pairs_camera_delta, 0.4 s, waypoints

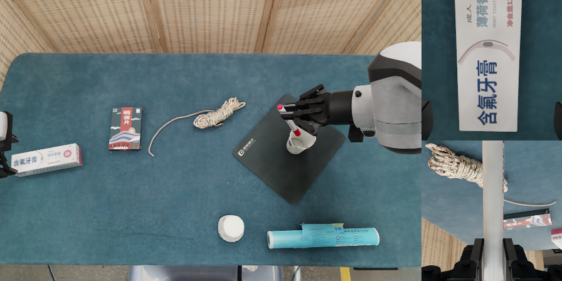R 195 -72 714, -75 -1 66, -31 89 -34, 13. L -540 43 787, 0 36 93, 20 91 -35, 85. Camera 857, 0 -36 -93

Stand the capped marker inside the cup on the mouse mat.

R: position x=+12 y=-4 z=+0 rotation rx=+0.6 ry=-1.2 rz=+0.9 grip=-13 | L: position x=+0 y=+0 z=+0 grip=-1
